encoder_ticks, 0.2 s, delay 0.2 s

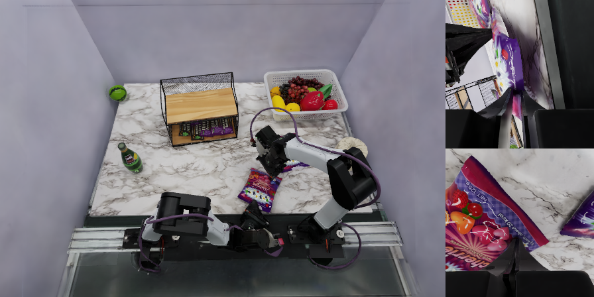R joints 33 93 56 -43 1 0, 229 -162 29, 13 7 -99, 53 -85 0, 0. L joints -98 116 44 32 -53 56, 111 -86 28, 73 -56 -39, -32 22 -92, 9. Camera -180 47 954, 51 -1 -86, -2 -100 0
2424,3110,2680,1559,2060,2044,0,937,3363,2548,2417,1445,2689,9

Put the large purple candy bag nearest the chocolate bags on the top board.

2408,3094,2742,1496,2052,2028,0,947,3256,2573,2291,1446,2709,0
